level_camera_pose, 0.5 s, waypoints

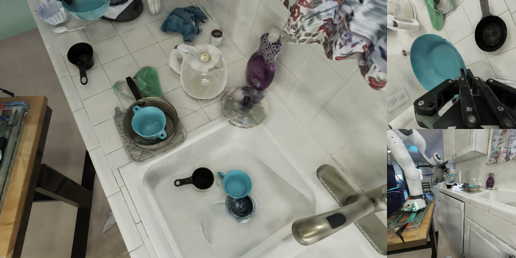R -382 496 683, 54 84 0, -84 54 3, 3. Camera 896, 0 89 45, 100 0 0
R405624421554584500416554503003

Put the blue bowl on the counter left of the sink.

R397659436550587499414550511000
